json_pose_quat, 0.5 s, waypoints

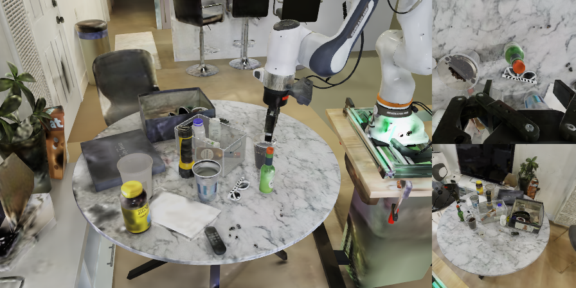R 479 227 234, 4 -2 -100, 25 97 -1, 88. Camera 631 1159 797, 2 -84 -54, -100 -2 0
{"arm": {"position": [0.479, 0.227, 0.234], "rotation": [0.019, 0.128, 0.992, -0.005], "gripper": 0.088}}

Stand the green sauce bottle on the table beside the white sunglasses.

{"arm": {"position": [0.473, 0.231, 0.234], "rotation": [-0.003, 0.124, 0.992, -0.003]}}
